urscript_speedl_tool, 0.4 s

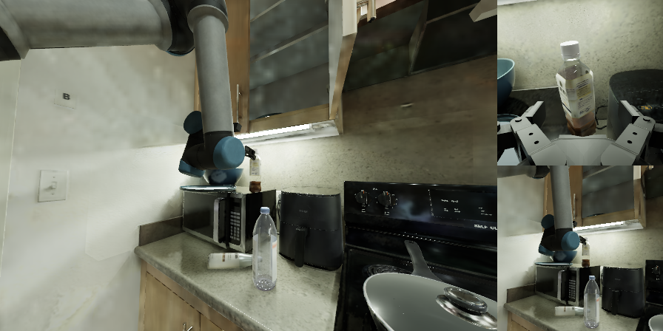R -14 -75 697, 53 28 80, 81 10 -57, 84. Camera 370, 0 -6 100, 100 -1 0

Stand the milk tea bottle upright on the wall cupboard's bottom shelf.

speedl(in_tool([-0.029, -0.006, 0.013, 0.00, 0.02, -0.13]), a=5)
rq_move(3)
